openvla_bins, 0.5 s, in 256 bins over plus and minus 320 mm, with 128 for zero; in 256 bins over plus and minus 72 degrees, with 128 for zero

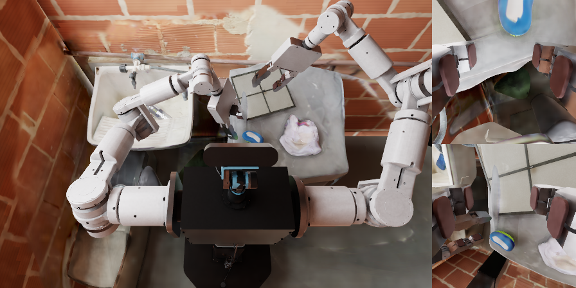R 229 -271 1223, -39 35 85, 92 13 37, 101. L 104 -81 1267, 35 44 83, -36 88 -31, 101. Camera 1152, -1 -47 -88

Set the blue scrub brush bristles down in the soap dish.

128 128 128 128 128 128 255 140 135 120 130 133 134 252
